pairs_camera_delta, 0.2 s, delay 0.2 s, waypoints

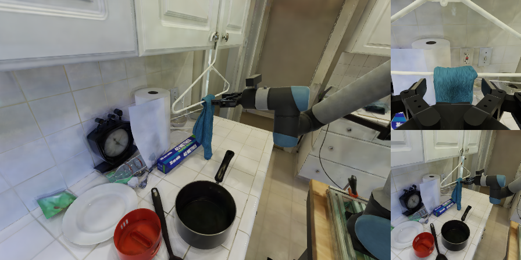R 93 -124 678, -81 -10 58, 57 -38 73, 85. Camera 530, 7 -86 -51

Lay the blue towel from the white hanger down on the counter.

position x=-12 y=-5 z=+11 rotation rx=-0.1 ry=+0.0 rz=+0.2
